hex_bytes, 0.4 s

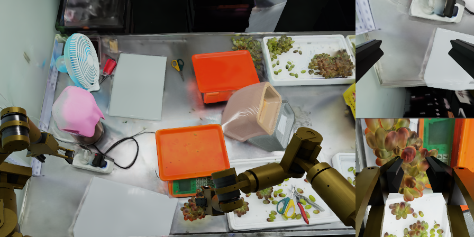R 124 1183 242, -11 97 23, -7 -24 97, 31. L -429 1102 367, -1 100 -1, 100 1 -4, 91. Camera 1335, 2 89 45, 100 -2 0

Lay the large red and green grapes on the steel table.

7DA7438C0800800800B2A800800800800800800005
